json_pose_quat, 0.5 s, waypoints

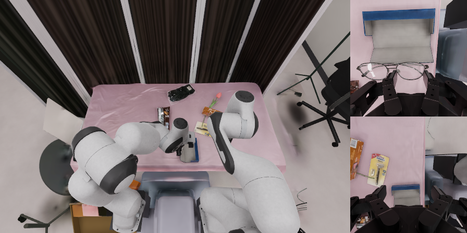R 327 -258 309, 0 0 -100, -100 -1 0, 85. L 312 -19 96, -2 2 -100, -100 -6 1, 49. Camera -91 -20 1162, 51 3 -86, 5 -100 0
{"right": {"position": [0.327, -0.258, 0.309], "rotation": [0.003, 0.710, -0.704, 0.001], "gripper": 0.085}, "left": {"position": [0.312, -0.019, 0.096], "rotation": [0.000, -0.727, 0.687, 0.011], "gripper": 0.049}}

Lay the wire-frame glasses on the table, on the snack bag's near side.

{"left": {"position": [0.328, 0.069, 0.059], "rotation": [0.000, -0.727, 0.687, 0.001], "gripper": 0.009}}
